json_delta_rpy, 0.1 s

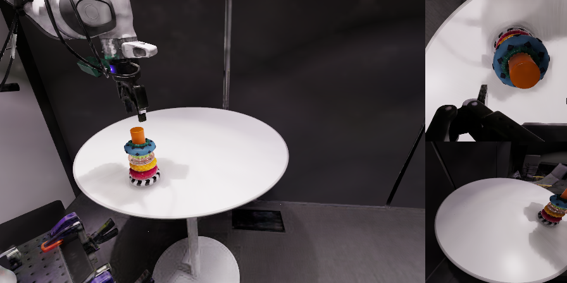R 442 116 231, 2 -3 -100, 6 100 -3, 88. Camera 185 -482 482, 61 63 -48, 72 -69 0

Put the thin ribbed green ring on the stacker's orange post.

{"arm": {"position": {"x": 0.1, "y": 0.2, "z": 1.6}, "rotation": {"roll": 0.1, "pitch": -0.2, "yaw": -0.1}}}
